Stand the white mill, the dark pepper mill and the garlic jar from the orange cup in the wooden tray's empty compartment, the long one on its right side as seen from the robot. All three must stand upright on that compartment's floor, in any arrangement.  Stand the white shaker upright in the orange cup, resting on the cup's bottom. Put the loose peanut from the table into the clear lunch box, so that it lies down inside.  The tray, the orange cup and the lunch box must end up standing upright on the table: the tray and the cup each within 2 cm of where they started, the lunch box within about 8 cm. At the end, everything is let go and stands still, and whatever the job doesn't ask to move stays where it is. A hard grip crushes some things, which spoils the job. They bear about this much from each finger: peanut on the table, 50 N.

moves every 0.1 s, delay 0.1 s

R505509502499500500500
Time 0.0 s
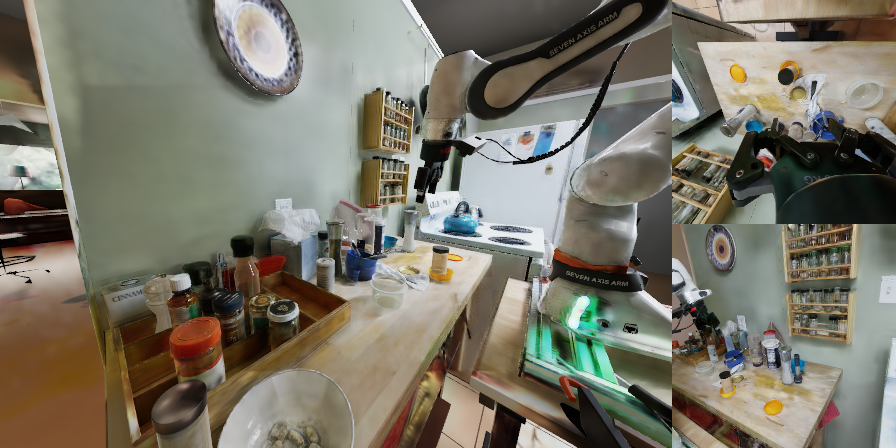C511 R568513415503596529434524429088e669424337

R511518503497500500500
R519529505492500499500
R524536507487500499500
R521533506486500500500
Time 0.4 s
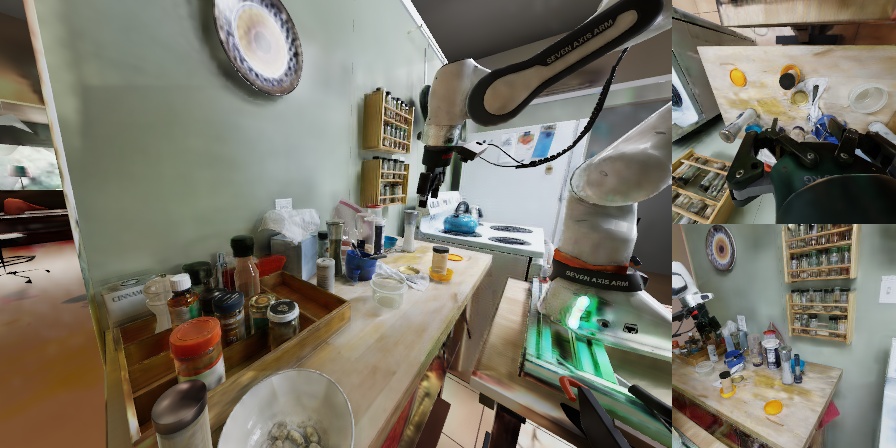C511 R573520416505597525434522429088e669423339

R520535505484500500500
R519537504482500500500
R518536503482500500500
R516536504484500501500
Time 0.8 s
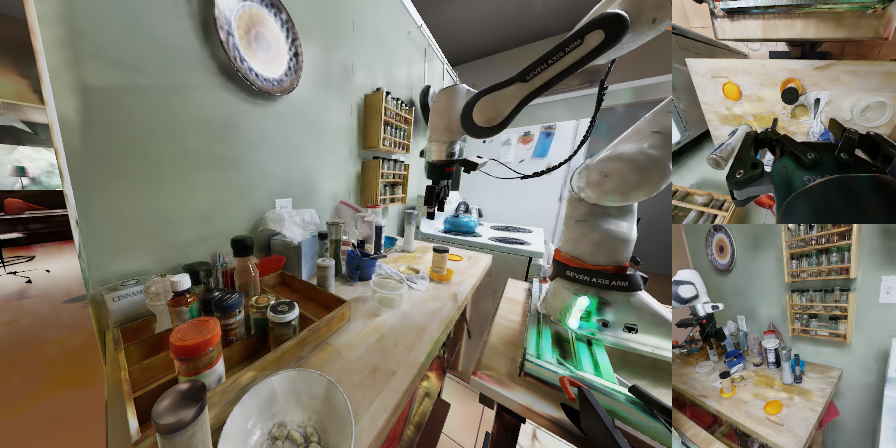C511 R581530417507599509433512427088e666420345

R513533504487500501500
R511530503489499501500
R508525502491499501500
R505519501493499501500
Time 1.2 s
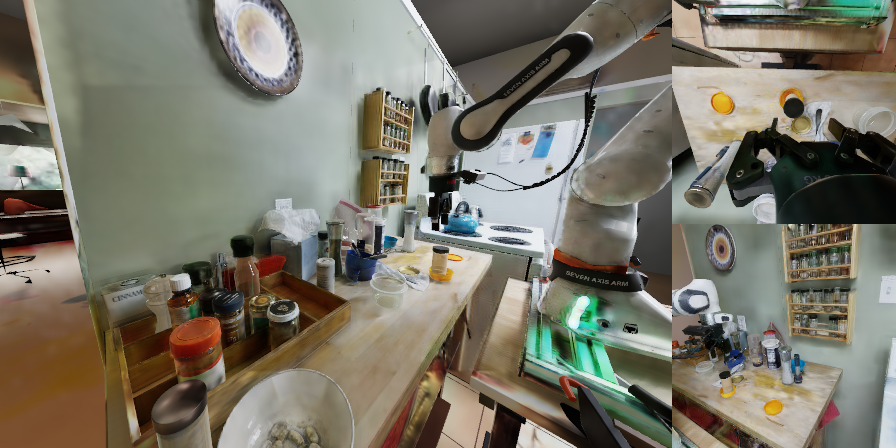C511 R585538418508600499433504426088e662418350

R503515501495500502500
R502513501497500502500
R502511501
R502511501
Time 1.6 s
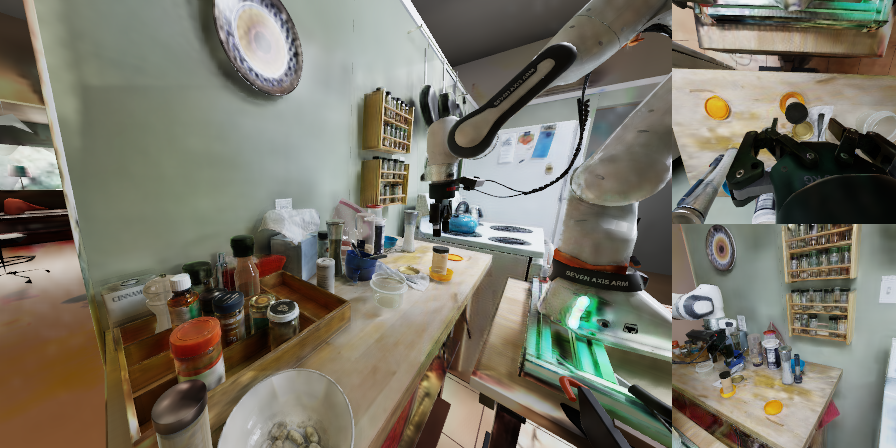C511 R587543419508599495433502426088e659416354

R502510501
R502510501
R502509501
R501506501
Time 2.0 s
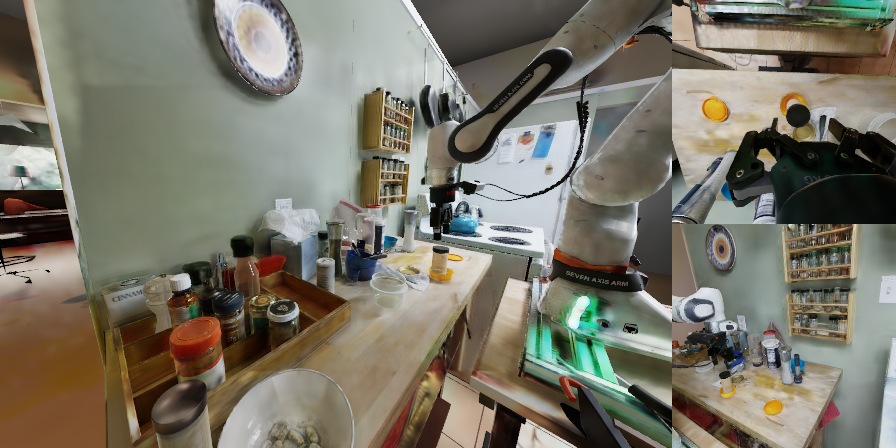C511 R587546419508599494433501426088e657416355

R500503501
hold
hold
hold
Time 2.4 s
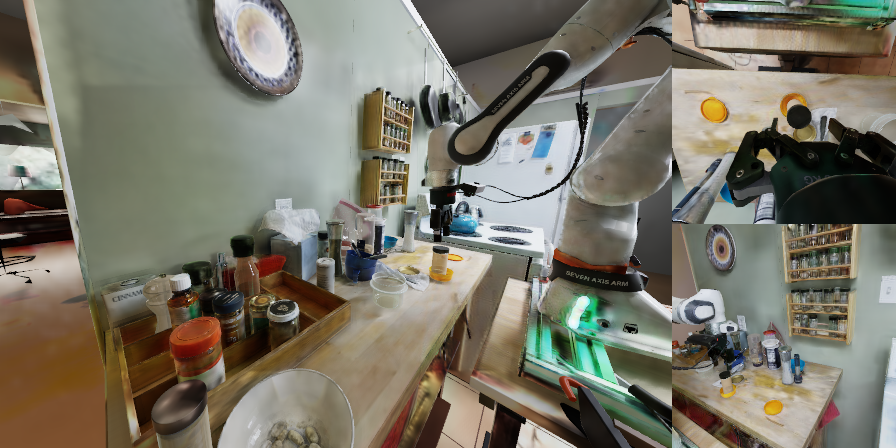C511 R587547419508600494433501426088e657416356

hold
hold
hold
hold
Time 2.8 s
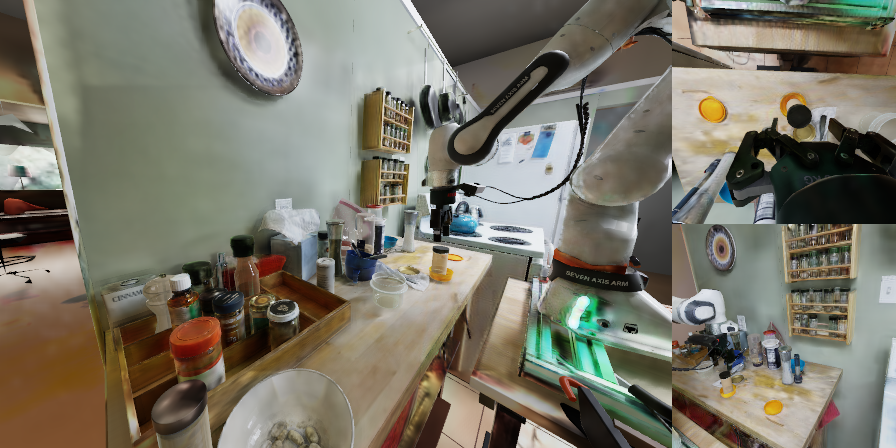C511 R587547419507600493433500426088e657416356

hold
R500508500
R499516500
R499527500
R499535500
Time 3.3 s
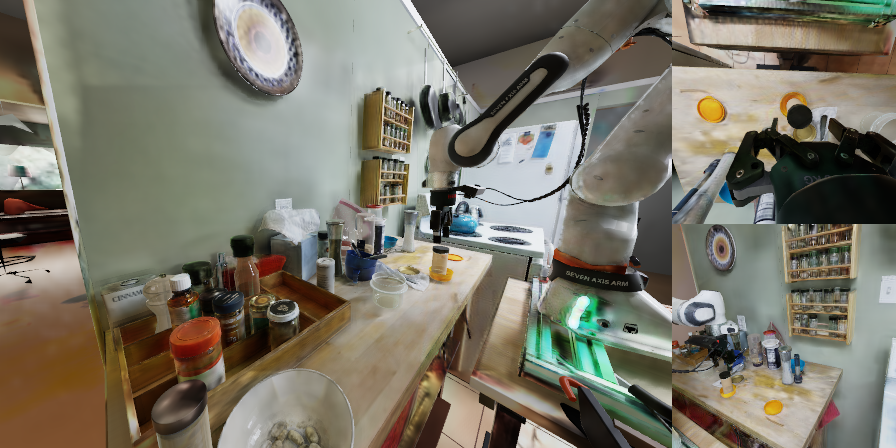C511 R587549419506600494433500426088e656415357

R498535500
R498531500
R497521500
R497512500
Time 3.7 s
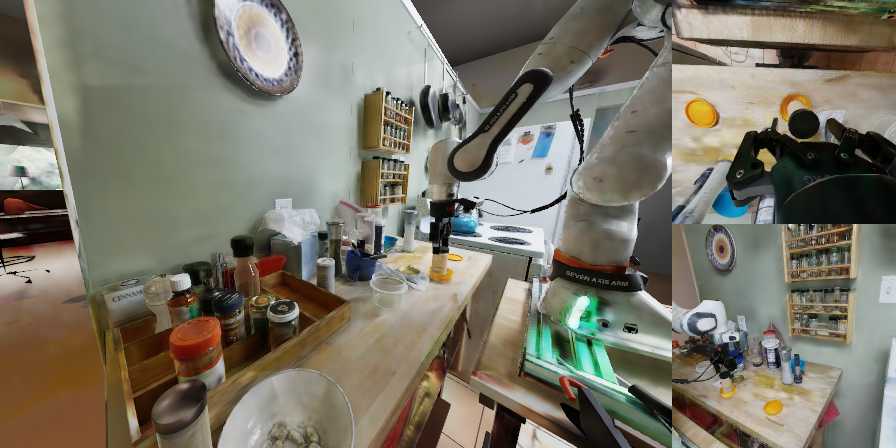C511 R588558419506600494433499426088e650414363

R497505500500500500460
R497501501500500500460
R497499501500500500460
R498499500500500500460
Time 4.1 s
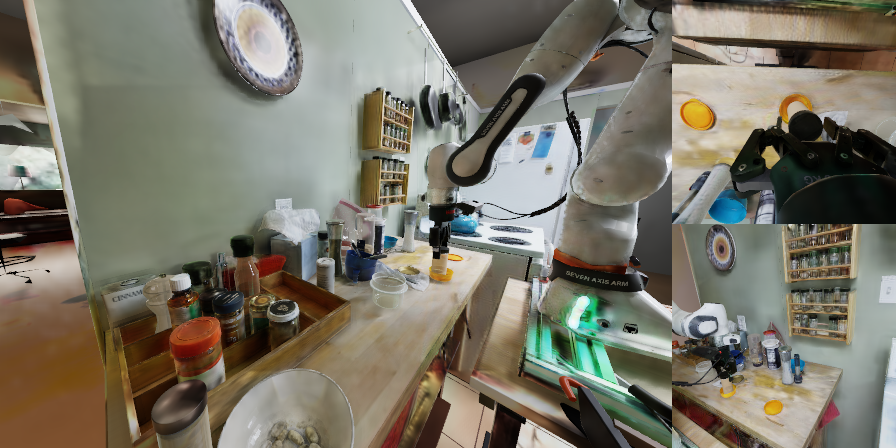C511 R588560419506600494433499426070e647414365

R498499500500500500460
R498499500500499500460
R498500500500499500460
R498500500500500500460
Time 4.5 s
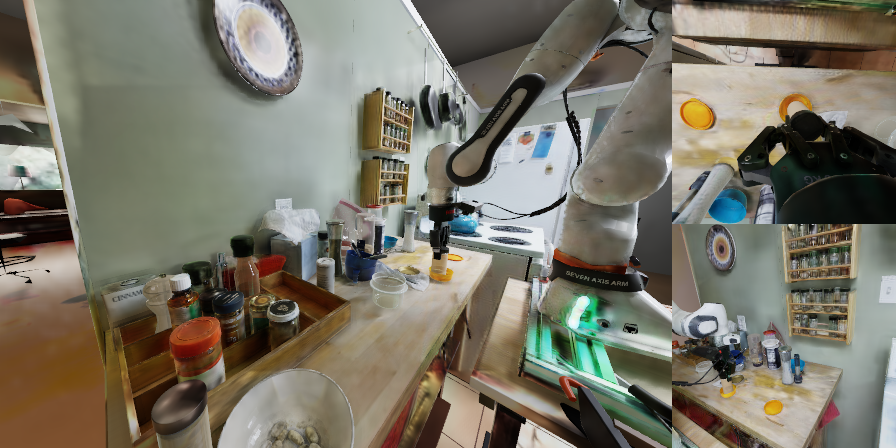C511 R587560419506600494433499426049e647414365

R499500500500500500460
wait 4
R501491501
R503483500
R502469498
R501456494
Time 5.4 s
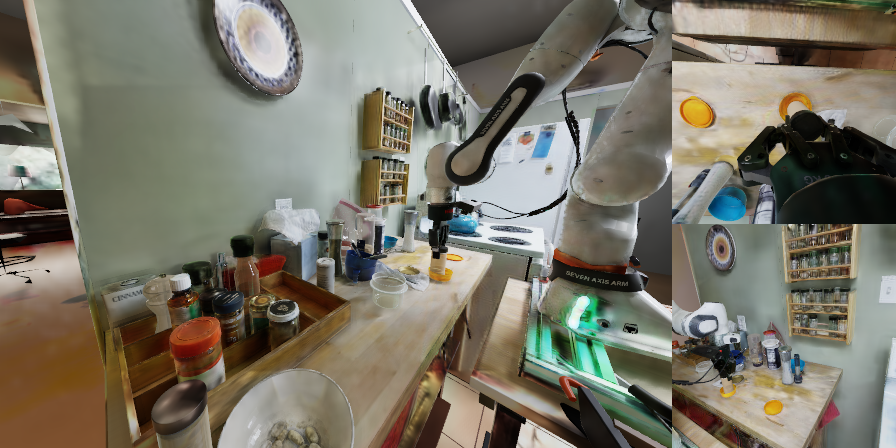C511 R586558420506600494433499426049e649414363

R490455486
R480460478
R473468472
R469476468
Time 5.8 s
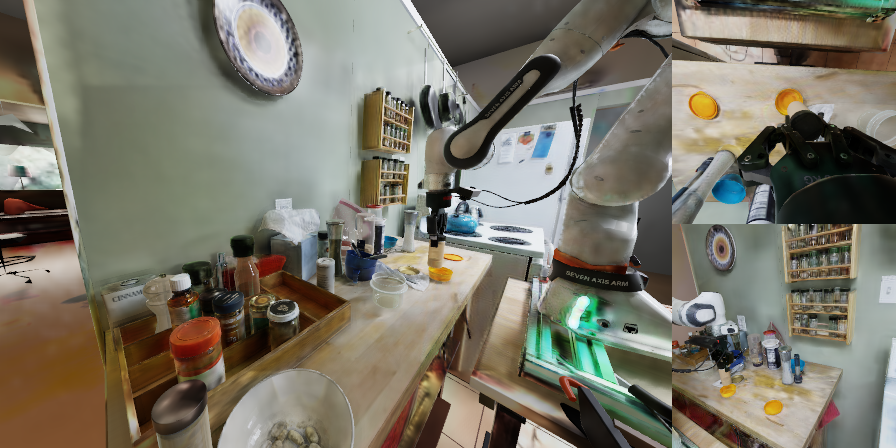C511 R582549418505600494434499425049e654415358

R467481468
R466483469
R464485469499502498490
R463487469499502498490
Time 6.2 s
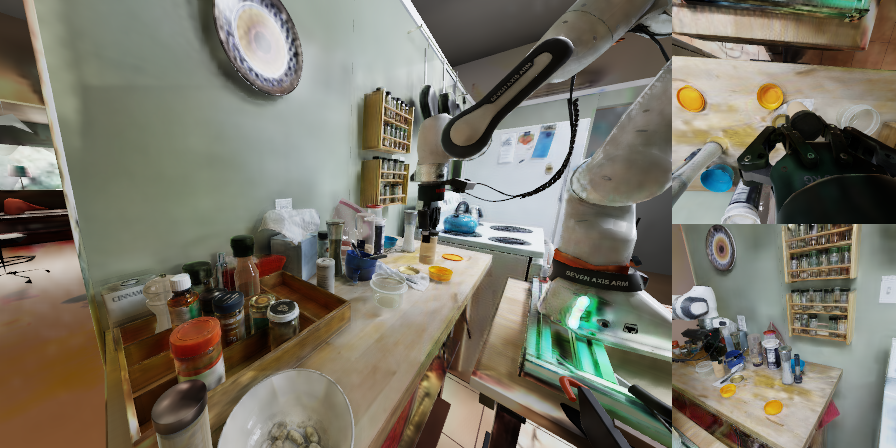C511 R570543408504600495435499424049e654415357

R462489470498502497490
R474493478498503497490
R474494478498503497490
R472494477498503497490
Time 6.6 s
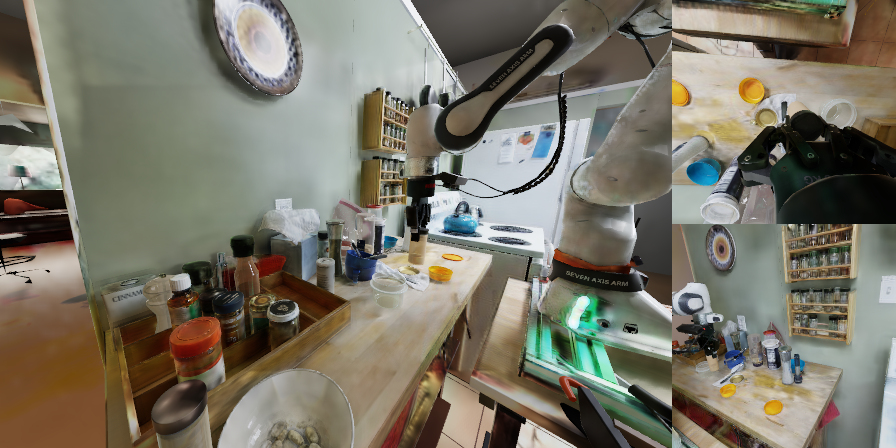C511 R560540402504600495435498424049e651415358

R467492473499502497490
R475493478499502497490
R473494478499502497490
R472494478499503497490
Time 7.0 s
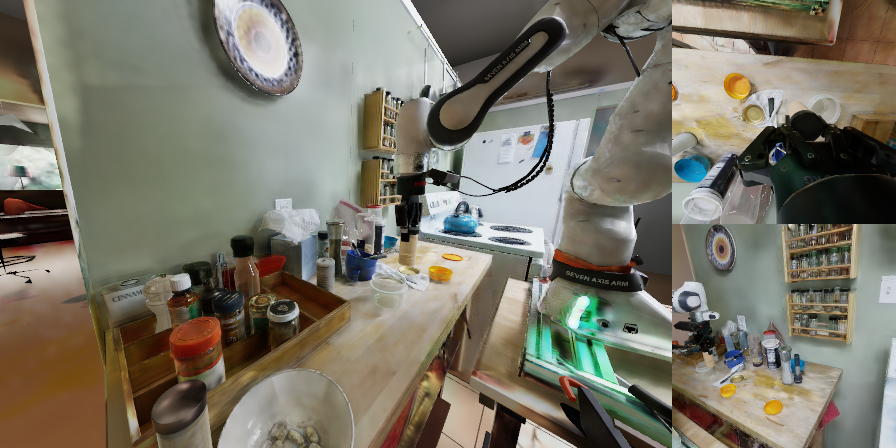C511 R551539395504600495435498424049e646415360

R466494475499503497490
R475495480499503497490
R473497480500502497490
R472498480500502496490
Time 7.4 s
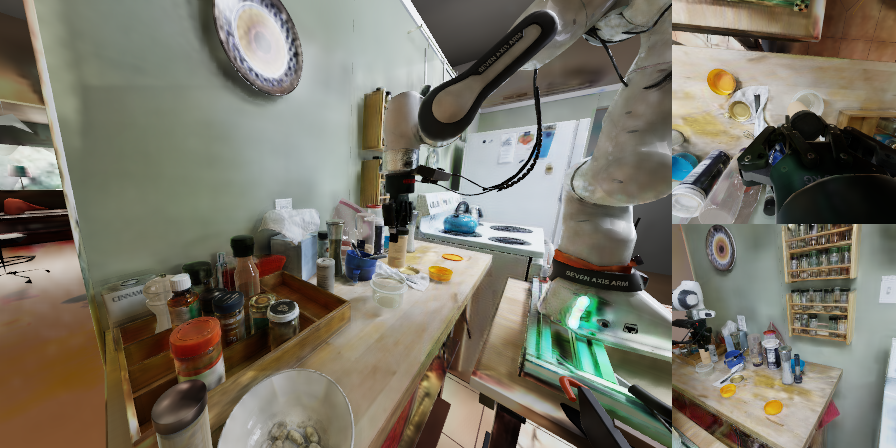C511 R540538388503600493435497424049e639415363

R467498477501502496490
R475498483501502496490
R474500484502502496490
R472501485502502496490
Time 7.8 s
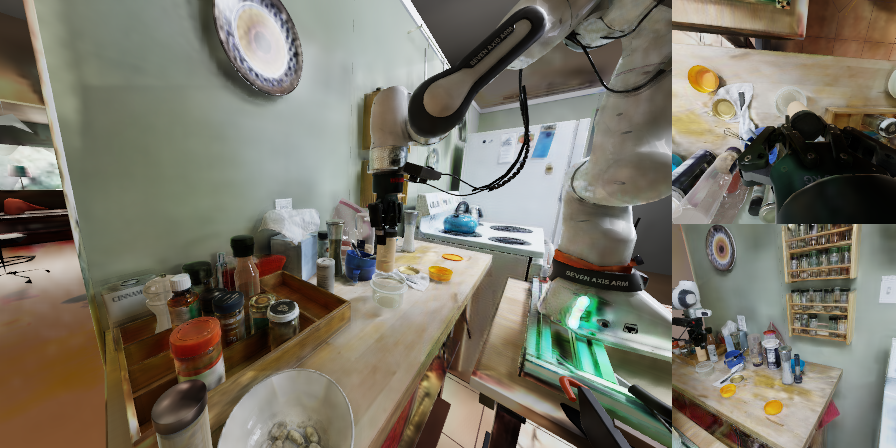C511 R531538380503600491435495424049e633415366

R467501482503501496490
R475501487503501496490
R473501486503501496490
R471502486503502496490
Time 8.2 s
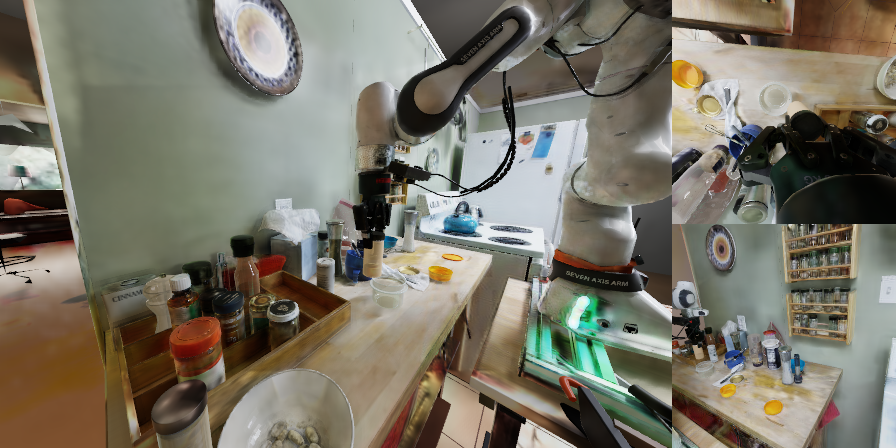C511 R522538374503600491435495424049e625417370

R466502483503502496490
R474502487503502496490
R472503486503501496490
R470504486503501497490
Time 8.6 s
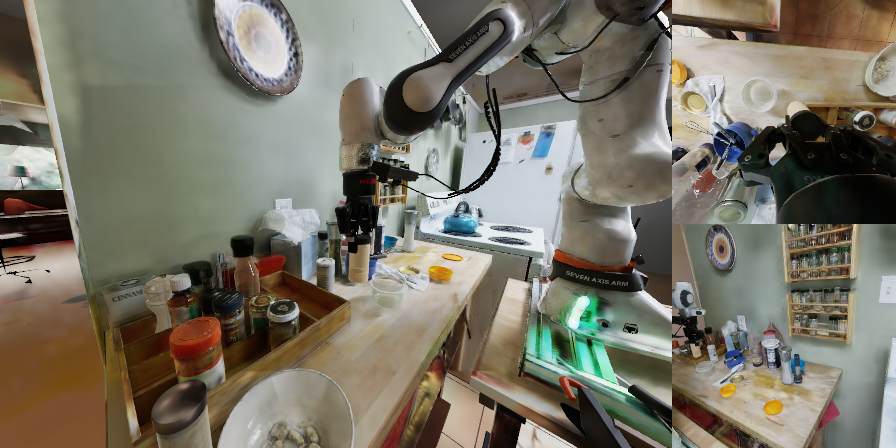C511 R513539369503600491435495424049e618419373

R465504484503502497490
R473503488503502497490
R475504489504502496490
R478505492504502496490
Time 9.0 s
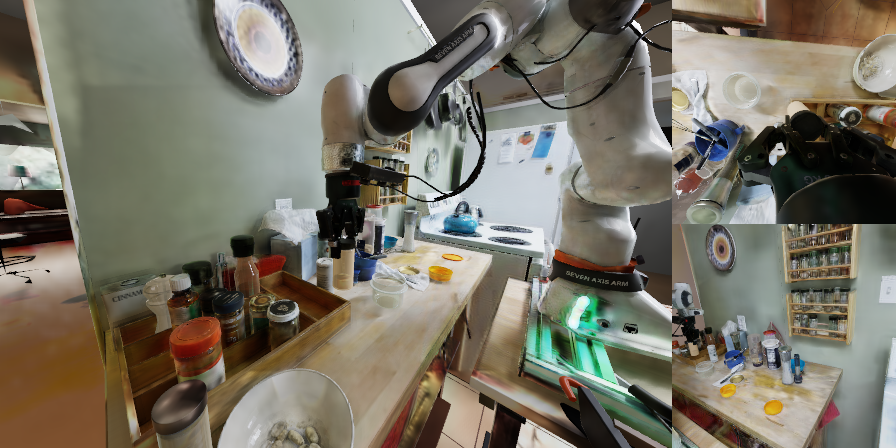C511 R503540362503599490435495424049e610423376

R479504493504501497490
R481504494504501497490
R485503497505502497490
R489504500505502497490
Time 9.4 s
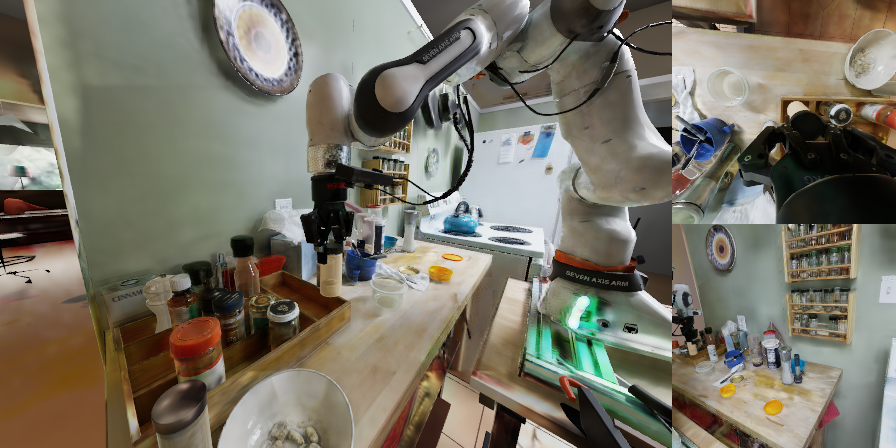C511 R497541358504599489435495424049e604427377

R492504501505502497490
R494505503505501497490
R494505503505501497490
R494505503505502498490
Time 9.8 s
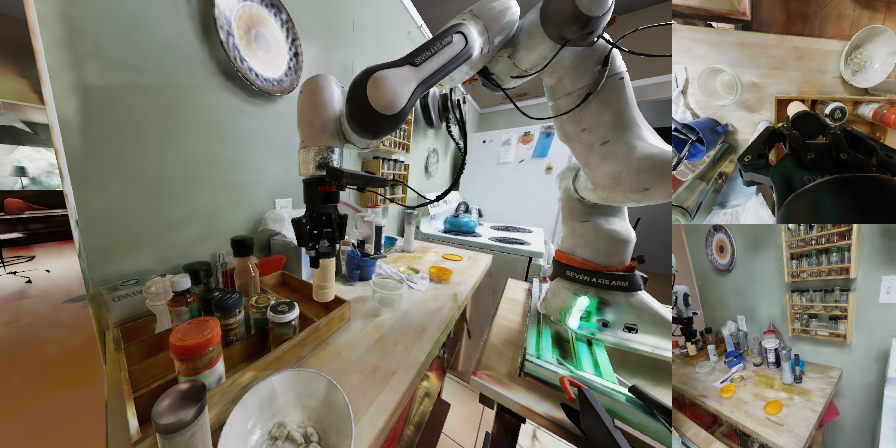C511 R494542356504599489435494424049e601429378

R495505503505502498490
R497503505506502498490
R499502506506501498490
R500501508506501498490
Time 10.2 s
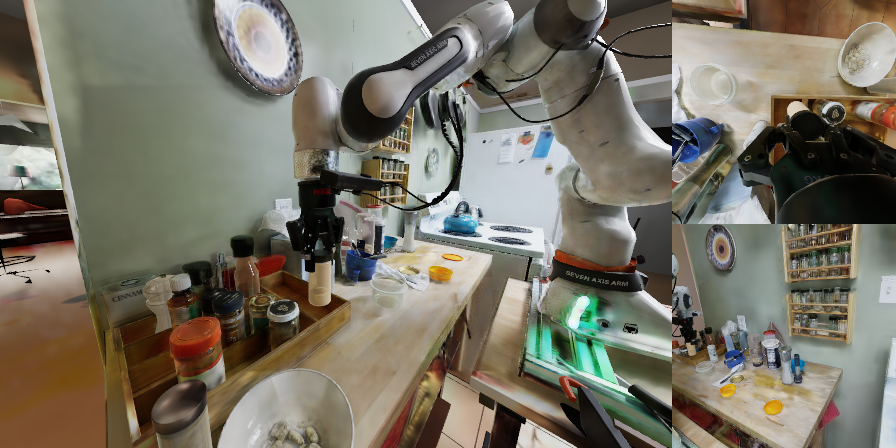C511 R492544355504599489435494424049e599431378

R502500509506502498490
R502500509506502498490
R503499509506502498490
R502499507504501498490
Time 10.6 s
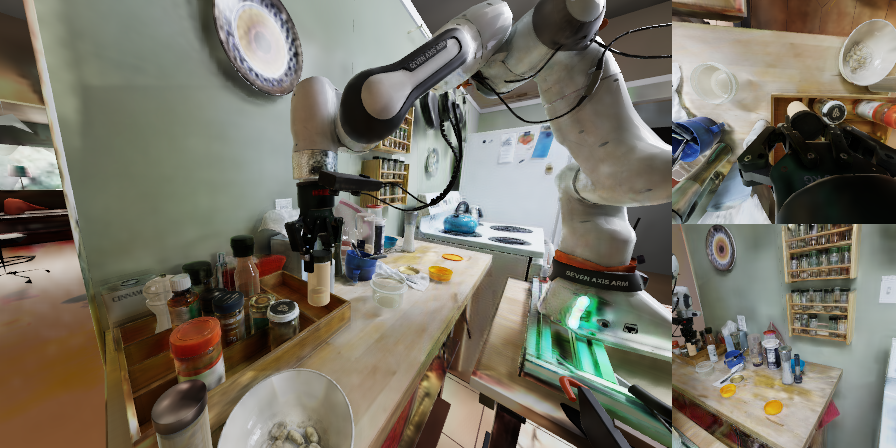C511 R492544355505599491434496425049e598431378

R502499504503501498490
R501499502
hold
hold
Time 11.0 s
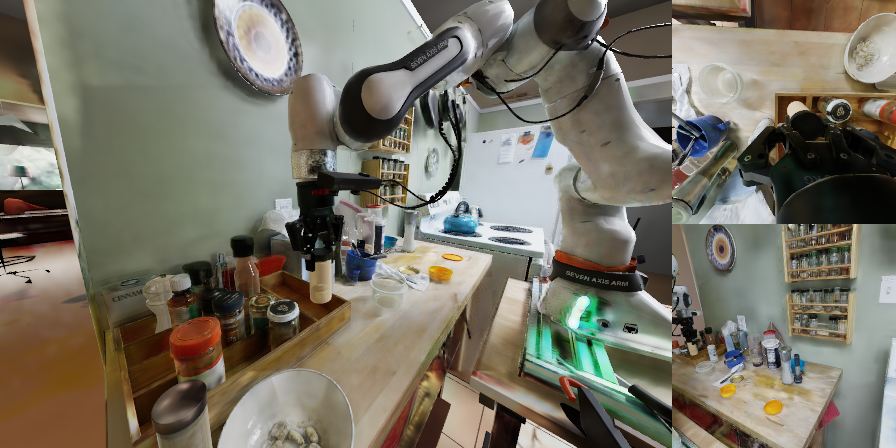C511 R493543357506600494434500425049e598431377

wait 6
R500503502
R501505503499499501490
R501508505
R501509506
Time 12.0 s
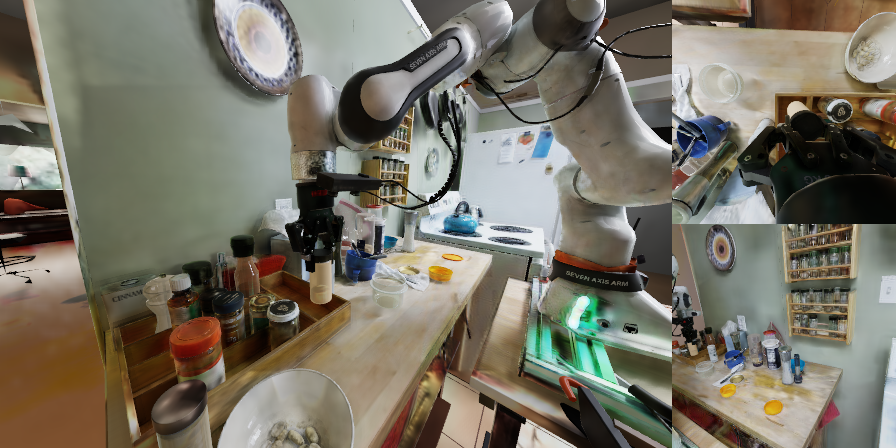C511 R493544357507600494433500426049e597431378

R501510506
R500510505
R500511504500499503490
R499512502500498503490
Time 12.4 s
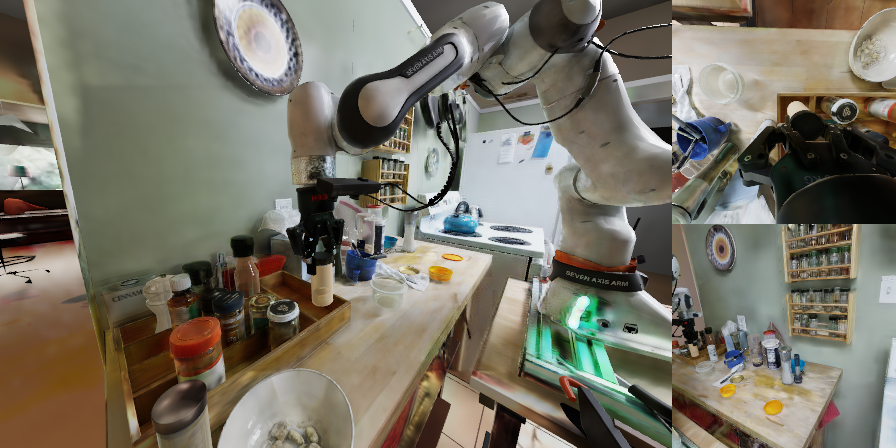C511 R493546358508599494433501426049e597432378

R499513501499499503490
R500513501499499503490
R500513501499499503490
R500513501500499503490
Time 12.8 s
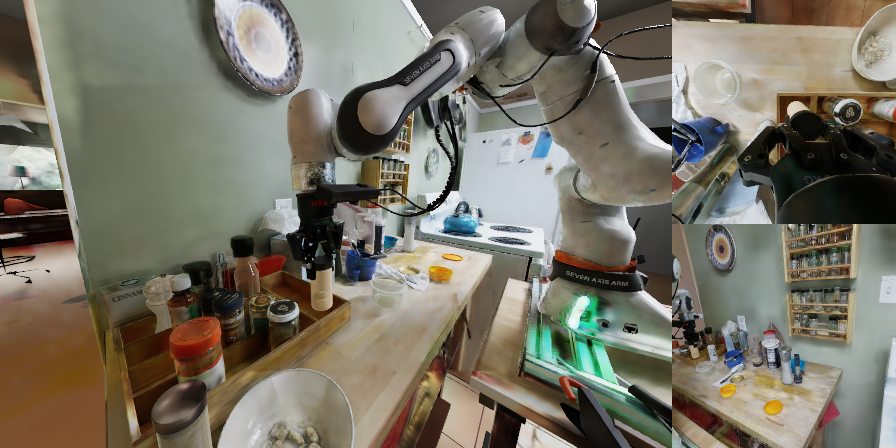C511 R493549358508599494433501426049e596433379

R500512501500499503490
R500512501500499503490
R500513500500499503490
R500513500500499503490
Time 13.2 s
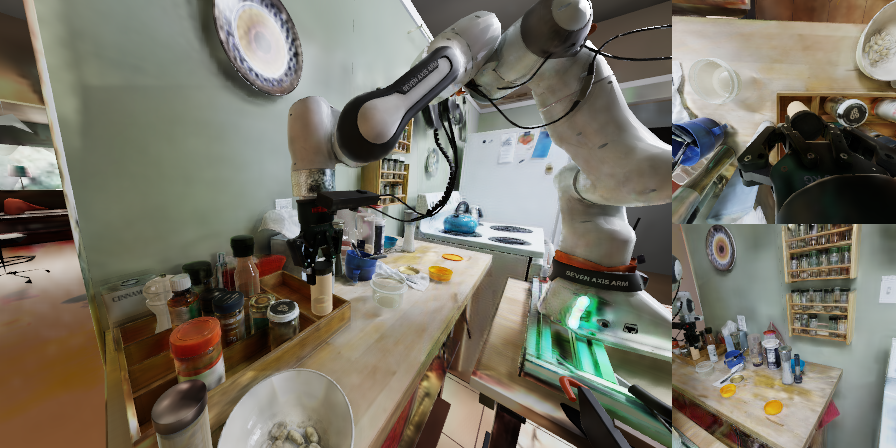C511 R493552359508600494433501425049e595434379

R500513500500499503490
R500511499500500503490
R500510499500500503490
R500510499500500503490
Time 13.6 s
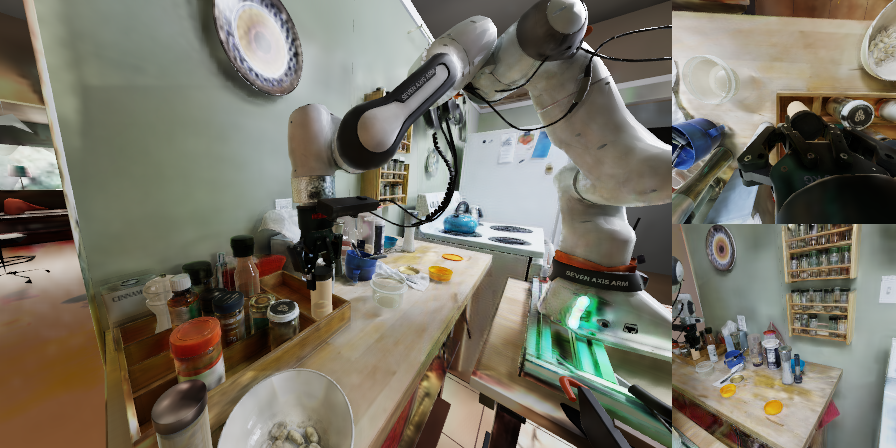C511 R493555359508599494434501425049e593435379

R501510499500500503490
R501511499
R501512499
R500512499
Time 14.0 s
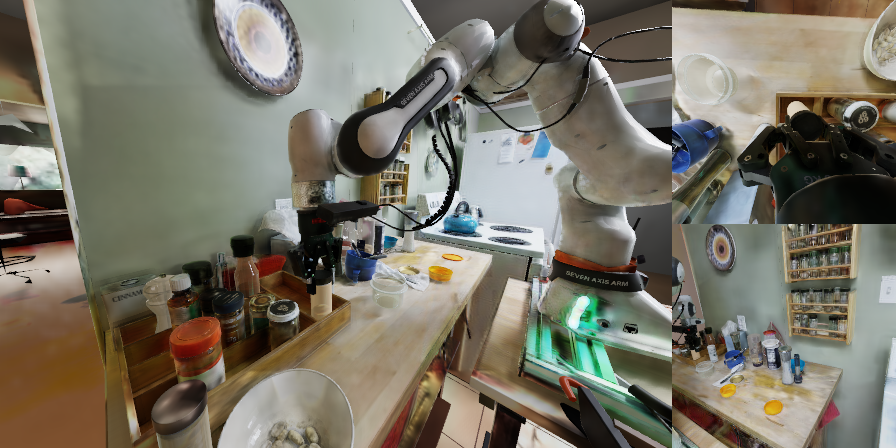C511 R493558359508599494434500425049e593436380

R500512499
R500512499
R500514499
R500500500500500500490
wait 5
R501500499500500500539
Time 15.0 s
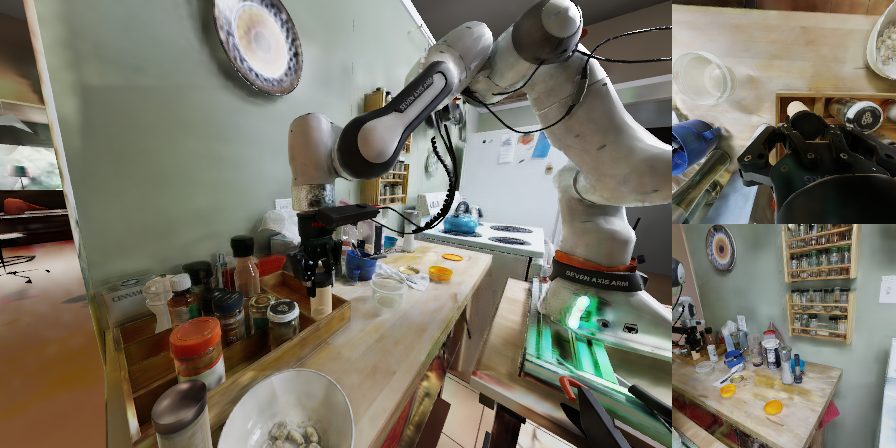C511 R493558359508600494434501425049e592436380

R501500499500500500539
R501500499500500500539
R501500500500500500531
R501500500500500500521
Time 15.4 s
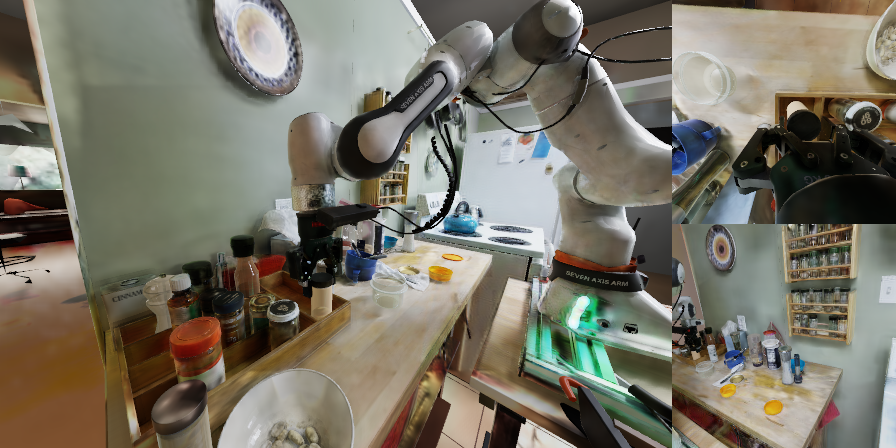C511 R493558359508600494434501425076e592436379

R501500501500500500511
hold
hold
hold
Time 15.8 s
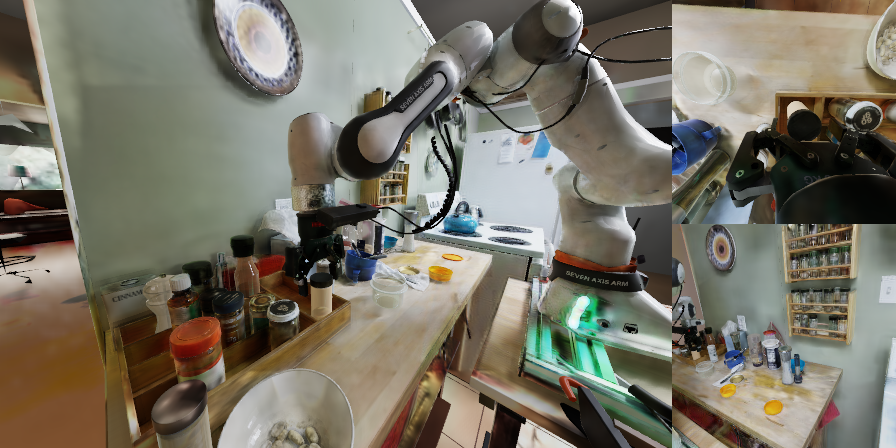C511 R493558359508600494434501425088e593436379

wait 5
R500491500
R500482501
R499468509
R499455516
R501455527498500499500
R502460535497500499500
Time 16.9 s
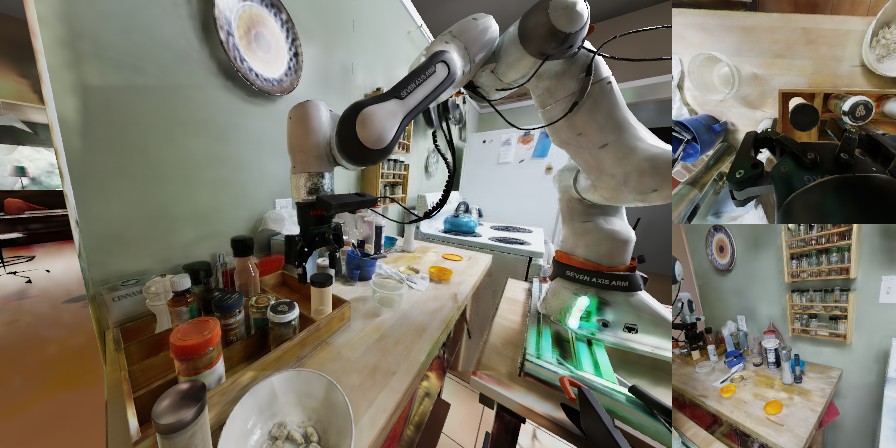C511 R492551362508600496434502425088e595434379

R504468540496500499500
R504484539496499499500
R503495535497499499500
R503502528497499500500
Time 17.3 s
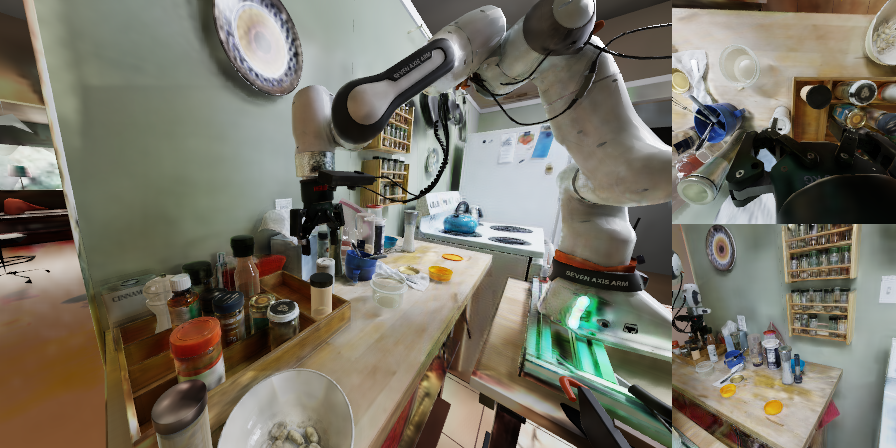C511 R493542374508600495433502426088e599431381

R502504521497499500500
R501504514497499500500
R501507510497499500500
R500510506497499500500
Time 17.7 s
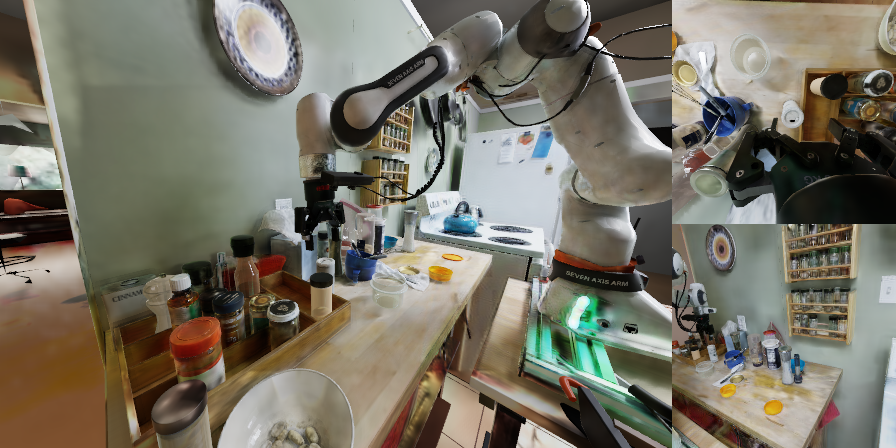C511 R494542382508600495433502425088e599431383

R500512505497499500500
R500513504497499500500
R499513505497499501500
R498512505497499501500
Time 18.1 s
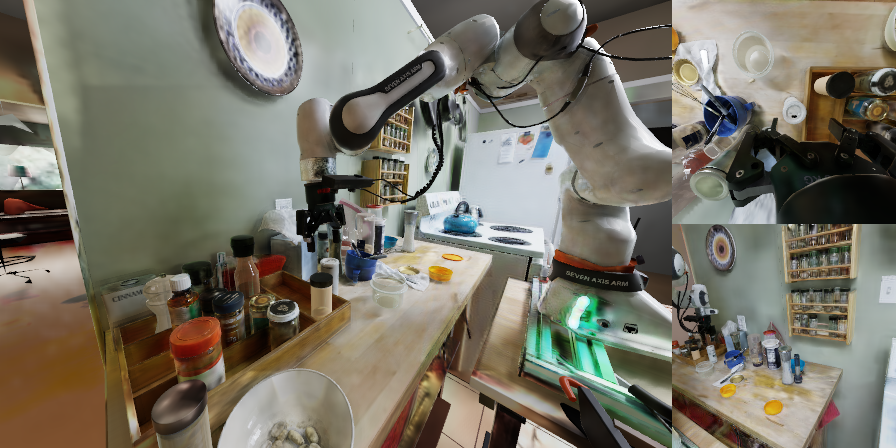C511 R494544384510599494434502425088e599432384

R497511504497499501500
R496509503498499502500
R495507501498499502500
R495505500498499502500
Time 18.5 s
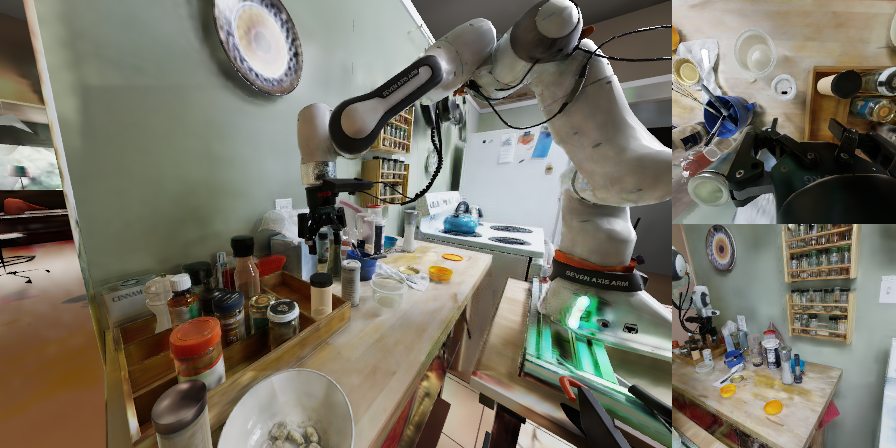C511 R495546385511599494434503425088e598432385

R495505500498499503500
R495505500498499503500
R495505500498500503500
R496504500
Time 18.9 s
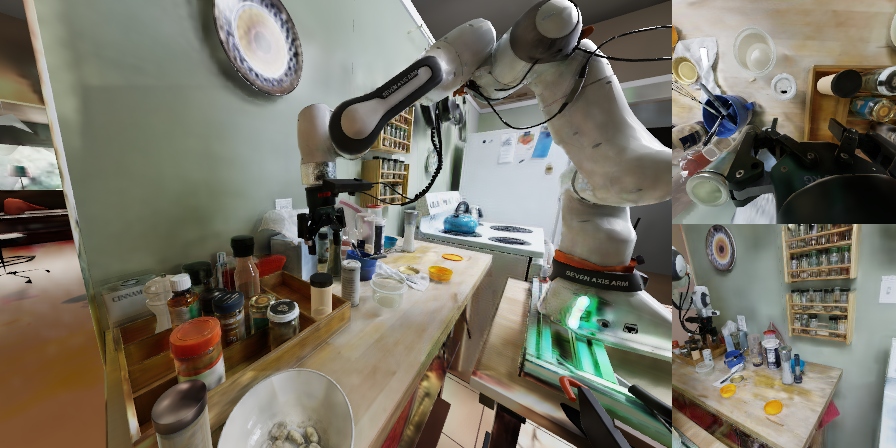C511 R494546385509599494434502425088e598432385

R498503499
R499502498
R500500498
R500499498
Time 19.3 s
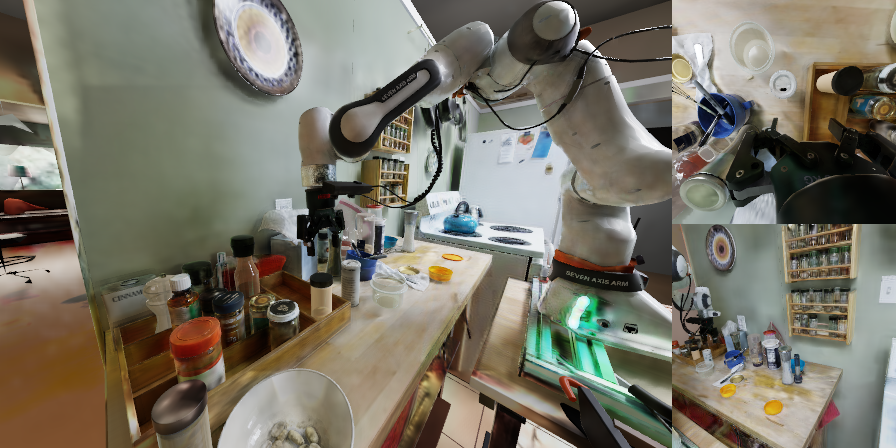C511 R494547385508599492434500425088e598433385

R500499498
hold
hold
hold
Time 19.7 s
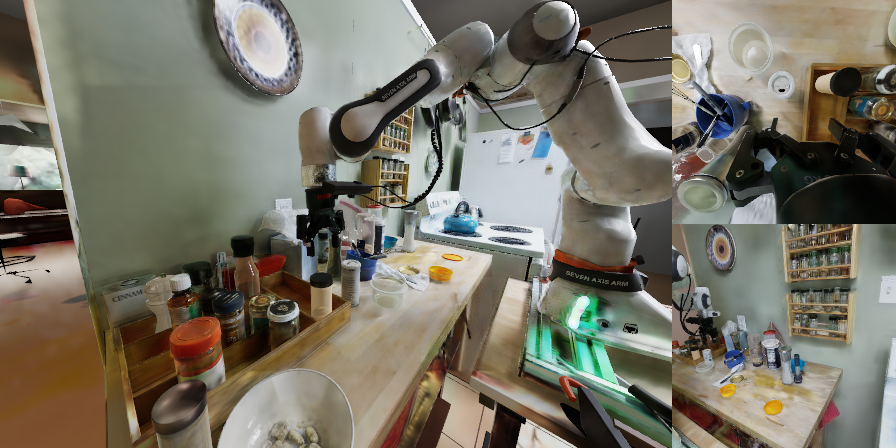C511 R494547385508599492434499425088e599432385

hold
R506493500
R512488498
R524482496
R534479495
R533481496
R534488497
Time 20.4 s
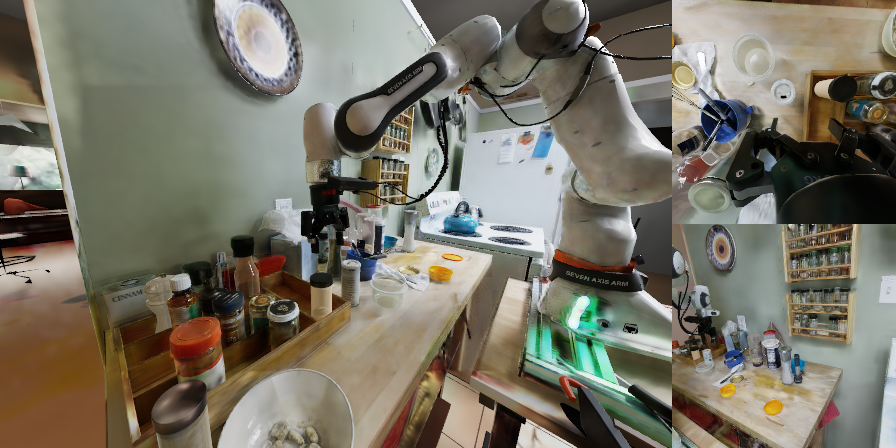C511 R498544383508599491433498426088e602430384

R531496497
R529501497
R525503498
R519501499
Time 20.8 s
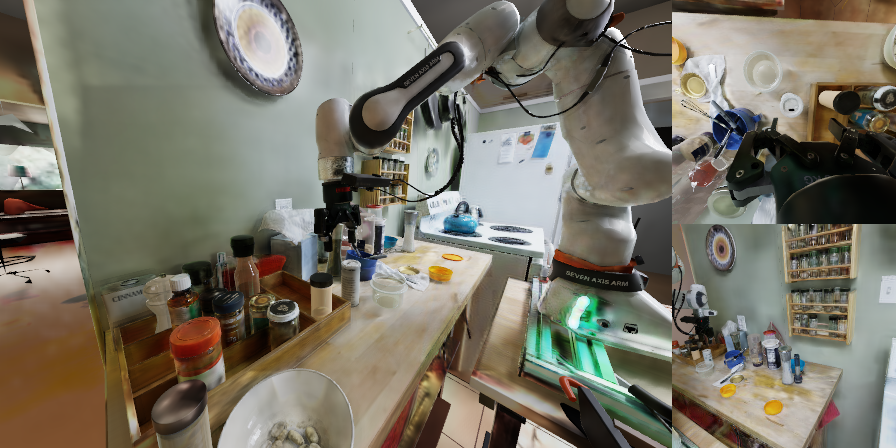C511 R506544382509599491433499426088e608425381

R514501500
R511501500
R509503500
R508504499
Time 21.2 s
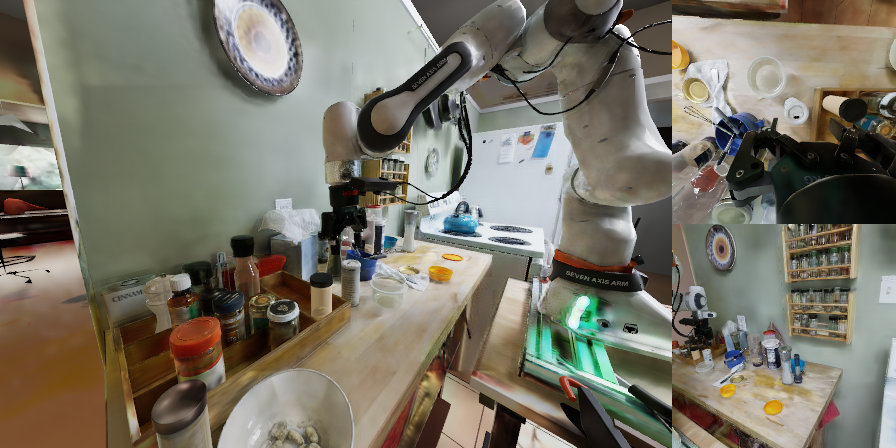C511 R509546381509599492433499426088e610424380

R507504499
R506502500
R504500500
R503497501
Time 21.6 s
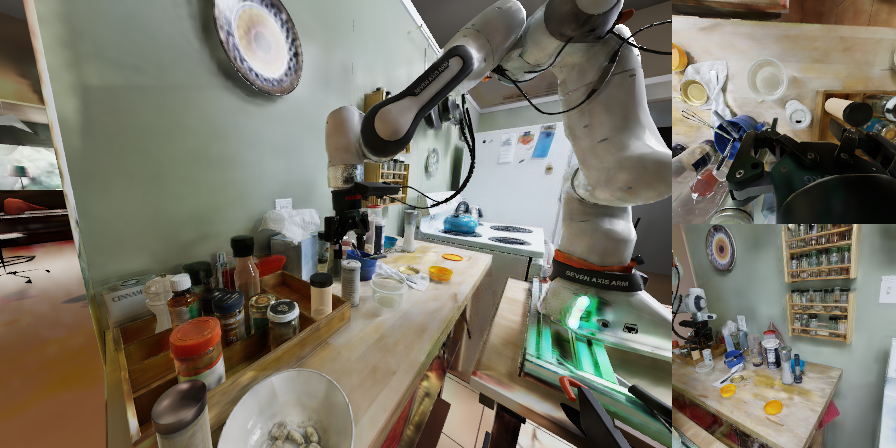C511 R510548381509599492433499426088e610424380

R502496501
R502496501
R502496501
R502496500
R502497500
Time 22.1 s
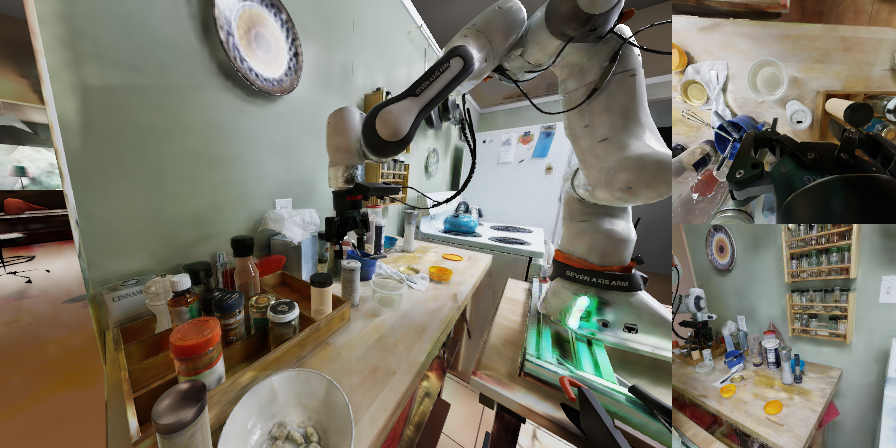C511 R511548381508599492433499425088e610424380

R501498500
hold
hold
hold
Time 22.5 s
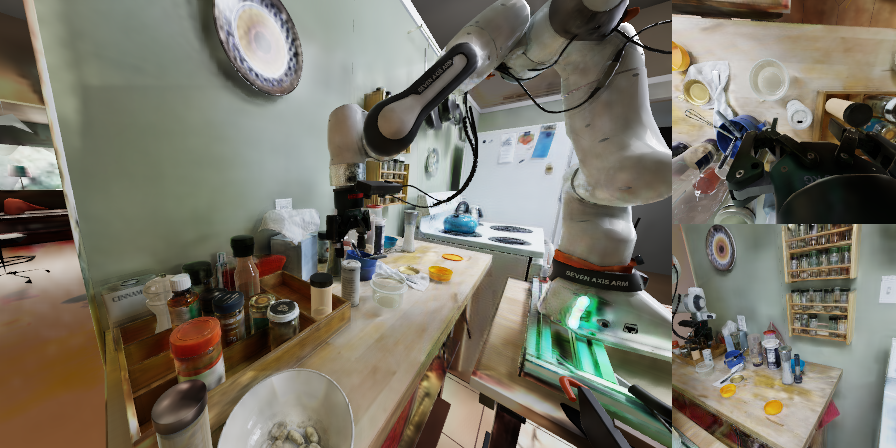C511 R511547381508599492434500425088e611423380

hold
R498508500
R498516500
R497526500
R496535500
R495535501
R494533503
